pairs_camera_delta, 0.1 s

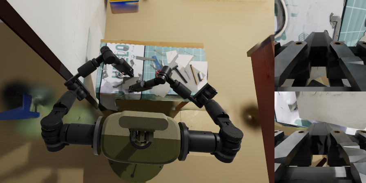R -50 -7 1270, -55 18 81, 83 16 53, 0. L -41 -123 1301, 43 34 83, 90 -14 -41, 0. Camera 1257, 1 -30 -96

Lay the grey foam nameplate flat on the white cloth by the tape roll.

R: position x=-36 y=+7 z=-3 rotation rx=+0.5 ry=+0.1 rz=+3.6 grip=+1 | L: position x=-28 y=+10 z=-3 rotation rx=+0.0 ry=+0.4 rz=+4.6
